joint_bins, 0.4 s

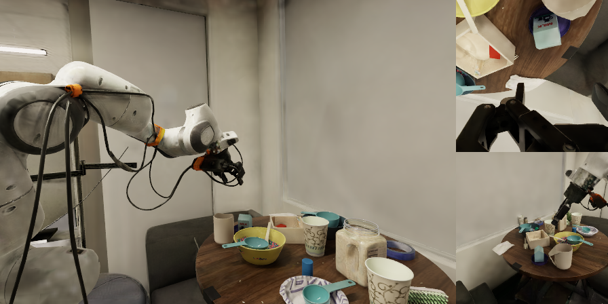R joints 68 -18 -44 -123 -20 143 9, 574 223 229, 50 22 -84, -44 90 -3, 75. Camera 181 -563 406, 43 90 -6, 90 -43 -2

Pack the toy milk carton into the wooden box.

138 188 99 159 217 105 43 215
